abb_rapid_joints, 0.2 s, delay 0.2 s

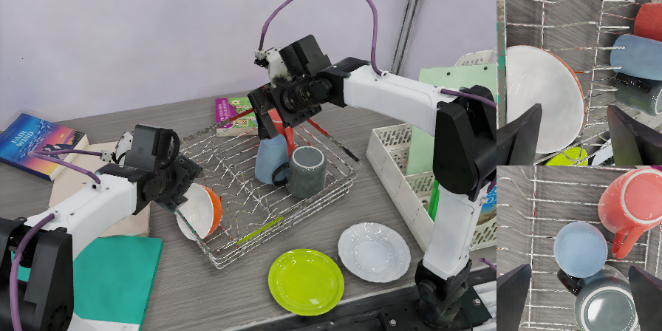R joints 25 98 84 -31 1 0, 412 -108 190, 63 30 -71, 43 -90 0, 83. L joints -30 77 51 -16 -5 -67, 320 102 152, 67 -30 -68, 37 -65 66, 54. Camera -348 148 890, 67 -17 -72, -24 -97 0
T_ROB_R: MoveAbsJ [25.2,98.4,84.0,-31.1,0.6,0.0], vmax, fine, tool0;
T_ROB_R: g_MoveTo 82.6;
T_ROB_L: MoveAbsJ [-29.7,77.4,50.6,-15.7,-4.5,-67.1], vmax, fine, tool0;
T_ROB_L: g_MoveTo 54.2;

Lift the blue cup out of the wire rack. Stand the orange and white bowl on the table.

T_ROB_R: MoveAbsJ [25.2,102.8,77.5,-21.3,0.3,-0.5], vmax, fine, tool0;
T_ROB_R: g_MoveTo 81.9;
T_ROB_L: MoveAbsJ [-32.6,81.4,49.5,-10.5,-7.4,-70.0], vmax, fine, tool0;
T_ROB_L: g_MoveTo 54.4;
